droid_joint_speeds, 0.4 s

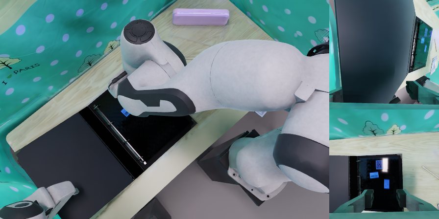R joints -15 -4 33 -149 15 148 49, 416 -86 189, 0 11 -99, 3 -99 -11, 40. L joints 4 2 23 -160 -33 133 100, 274 320 102, -14 -51 -85, 7 -86 51, 75. Camera 146 31 1056, 16 -14 -98, -64 -77 0

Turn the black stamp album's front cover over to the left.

[-0.02, 0.58, -0.29, -0.01, -0.36, 0.54, 0.01, 0.76, 0.04, 0.37, -0.04, 0.14, -0.28, 0.08, 0.32, 0.02]
